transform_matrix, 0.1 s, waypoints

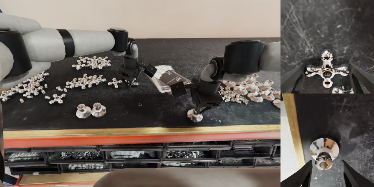R 380 -150 53, 1 -1 -100, 100 3 1, 44. L 551 94 24, 0 0 -100, -90 43 0, 65. Base. Camera 68 58 439, 70 0 -71, 0 -100 0
right matrix: -0.030 1.000 0.008 0.380 0.999 0.030 -0.012 -0.150 -0.012 0.008 -1.000 0.053; gripper: 0.044
left matrix: -0.433 -0.902 0.001 0.551 -0.902 0.433 0.002 0.094 -0.002 0.000 -1.000 0.024; gripper: 0.065
base: 0.000 0.000 0.000

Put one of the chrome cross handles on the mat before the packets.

right matrix: -0.032 0.999 0.009 0.395 0.999 0.032 -0.009 -0.163 -0.009 0.009 -1.000 0.082; gripper: 0.046
left matrix: -0.435 -0.901 0.008 0.553 -0.901 0.435 0.002 0.095 -0.005 -0.007 -1.000 0.038; gripper: 0.025
base: -0.001 0.000 0.000
